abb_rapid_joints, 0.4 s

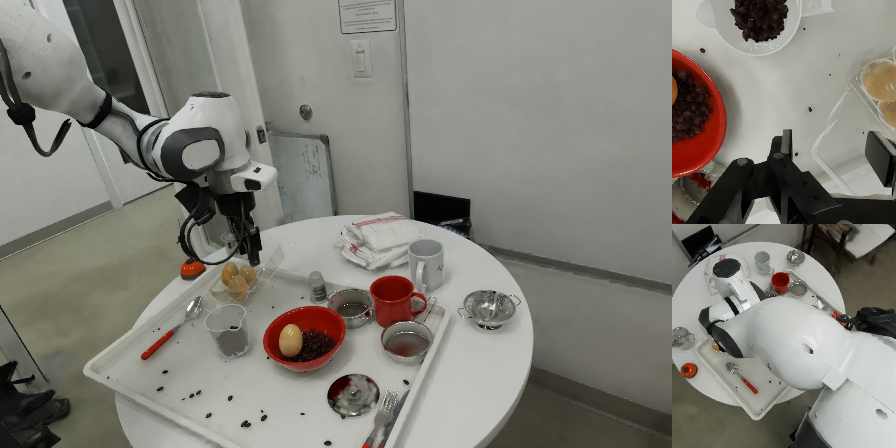R joints 27 40 -21 -101 24 138 16, 654 99 167, 0 4 -100, 40 92 4, 54. Camera 154 -534 620, 70 54 -46, 55 -82 -13
MoveAbsJ [27.4,40.2,-21.4,-100.9,24.4,138.2,16.2], vmax, fine, tool0;
g_MoveTo 54.1;

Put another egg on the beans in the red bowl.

MoveAbsJ [29.9,47.6,-21.7,-89.3,22.3,133.6,23.7], vmax, fine, tool0;
g_MoveTo 53.9;
